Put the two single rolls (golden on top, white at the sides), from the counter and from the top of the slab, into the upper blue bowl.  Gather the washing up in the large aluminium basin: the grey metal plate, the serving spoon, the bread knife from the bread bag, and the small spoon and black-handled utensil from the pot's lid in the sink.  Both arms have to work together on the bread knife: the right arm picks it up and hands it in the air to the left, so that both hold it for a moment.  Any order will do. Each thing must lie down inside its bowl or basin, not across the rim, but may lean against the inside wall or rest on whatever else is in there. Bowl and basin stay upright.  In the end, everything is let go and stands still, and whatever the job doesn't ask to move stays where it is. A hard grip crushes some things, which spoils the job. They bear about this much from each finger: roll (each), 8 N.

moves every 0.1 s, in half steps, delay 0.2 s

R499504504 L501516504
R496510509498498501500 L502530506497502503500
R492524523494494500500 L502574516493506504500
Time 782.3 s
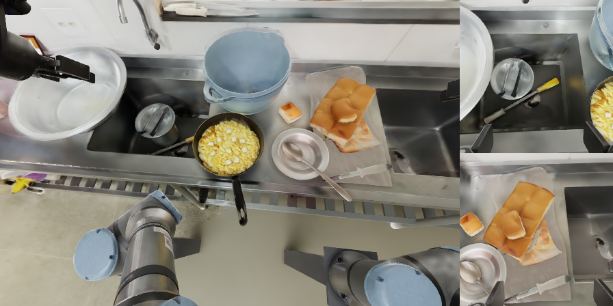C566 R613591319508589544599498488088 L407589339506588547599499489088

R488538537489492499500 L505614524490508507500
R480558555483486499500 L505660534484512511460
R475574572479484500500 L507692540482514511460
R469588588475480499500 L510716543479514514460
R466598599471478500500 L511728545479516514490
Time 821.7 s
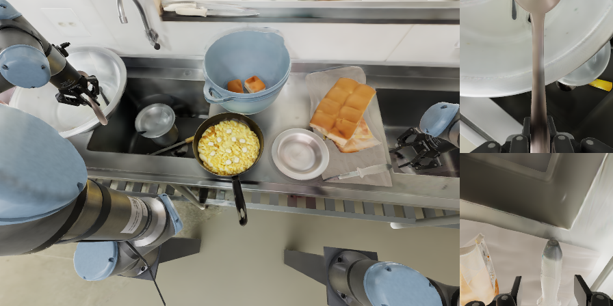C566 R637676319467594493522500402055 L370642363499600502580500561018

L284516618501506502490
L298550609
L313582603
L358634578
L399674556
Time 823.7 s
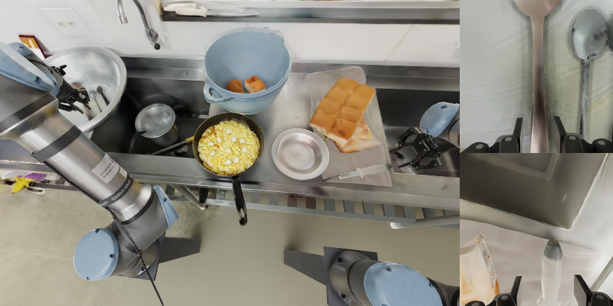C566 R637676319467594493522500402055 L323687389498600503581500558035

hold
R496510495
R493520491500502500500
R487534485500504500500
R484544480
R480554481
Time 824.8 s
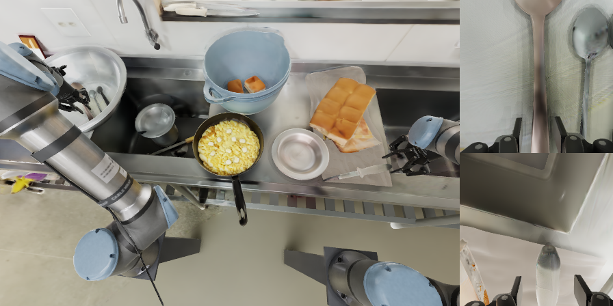C566 R634684316467594494520500402055 L323687389498600502581500558034

R493516498498502501460
R495510497498502501460
R498506499498502501460
R498504499
R498504499500500500460
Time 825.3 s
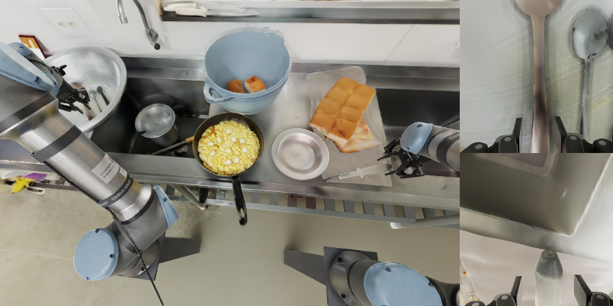C566 R632688316467594493520500402046 L323687389498600503581500558034

R499502498500500500469
R499492498500500500472
R499484498500500500472
R499460498500500500472
R500440500
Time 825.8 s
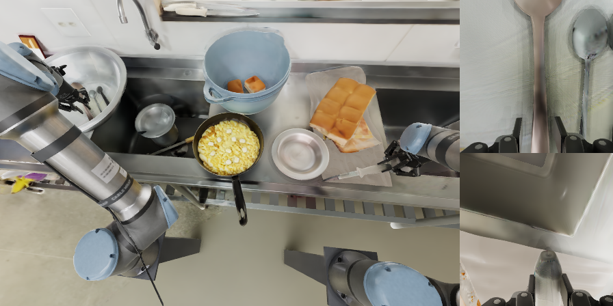C566 R632688316467594493519500402028 L323687389498600503581500558034

R501436504
R501438504
R501456504
R502470501
R502482501
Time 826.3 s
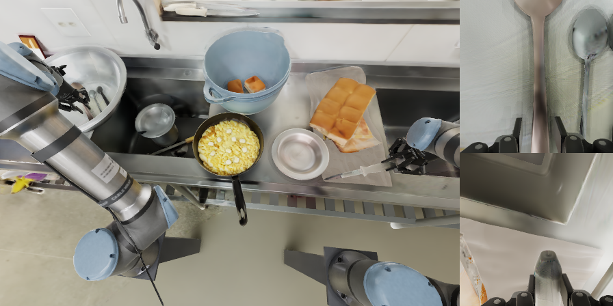C566 R632682315467594493519500402028 L323687389498600503581500558034

R502488501
R502492501
R503494503
R503494503
R501496502
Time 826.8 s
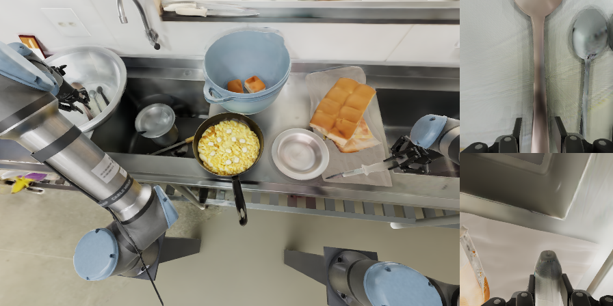C566 R632679315467594493519500402028 L323687389498600503581500558034

hold
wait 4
R492488500 L500492500
R484476501 L500484500
R461438503 L500458500
R443404506 L499434502
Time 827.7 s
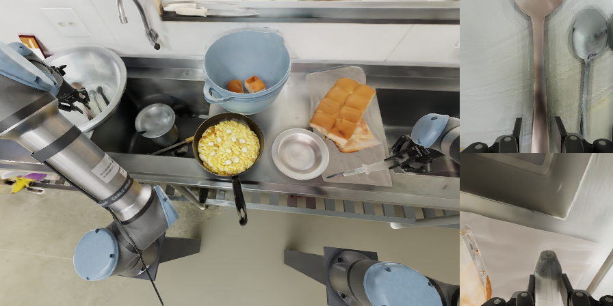C566 R632678316467594494519500402028 L323687389498600503581500558034

R415366510 L498408501
R393340512500502500490 L500388500
R366332513 L500364500
R348330514 L502346499
R326348516500504500490 L512334492
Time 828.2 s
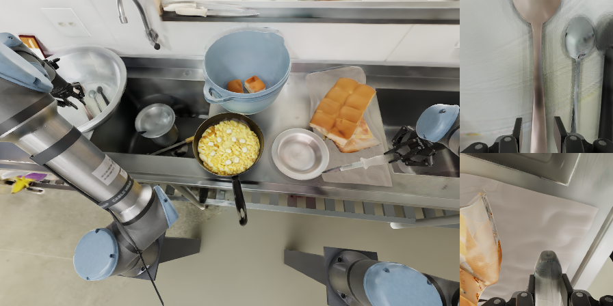C566 R622663317467594493519500402028 L323677389498600502581500558034

R310364519 L521328486
R294392521 L547336468499488496500
R282416523501504502490 L568348456498476494500
R272442523 L595370440495464491500
R266462525501504502490 L615390428495454489500
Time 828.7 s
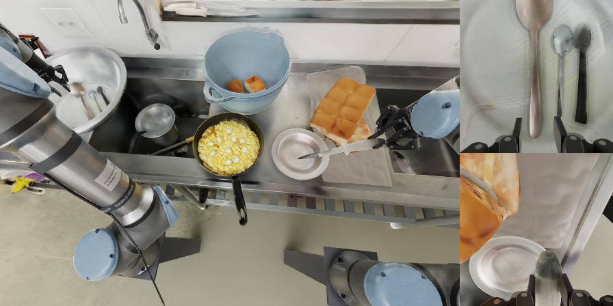C566 R596641320467594494518500402028 L325653387499600502581500559034

R264476526 L628410418494450487521
R262484526500504500490 L637424411494448485521
R260490527 L642432408494446485521
R261492529500504500490 L644436407494446485521
R259492529 L646438406494446485514
